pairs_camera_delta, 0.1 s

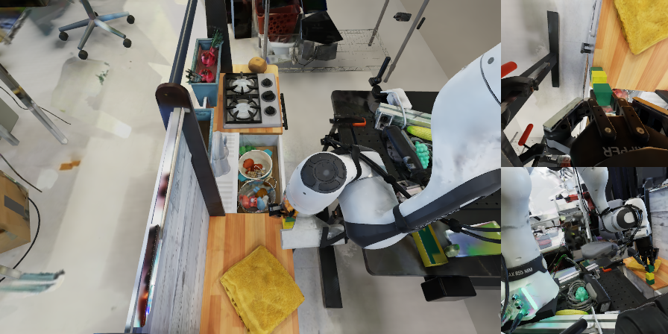R 110 129 768, -2 35 94, -99 9 -6, 30. Camera 815, 0 -54 -84

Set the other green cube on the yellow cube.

position x=-1 y=+7 z=+4 rotation rx=+0.2 ry=+0.0 rz=-0.2 grip=-29
